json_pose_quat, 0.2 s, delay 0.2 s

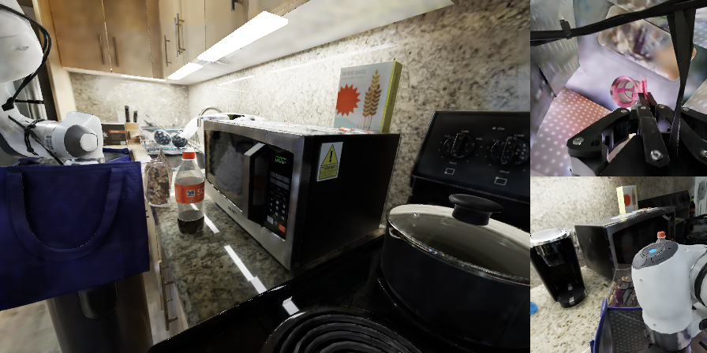R 393 366 -53, -9 -6 -99, 98 18 -10, 4. Camera 311 -464 316, 71 65 -28, 69 -73 5
{"arm": {"position": [0.393, 0.366, -0.053], "rotation": [0.014, -0.637, -0.769, 0.052], "gripper": 0.004}}

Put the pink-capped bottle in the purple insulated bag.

{"arm": {"position": [0.388, 0.366, -0.075], "rotation": [0.013, -0.633, -0.769, 0.083], "gripper": 0.000}}
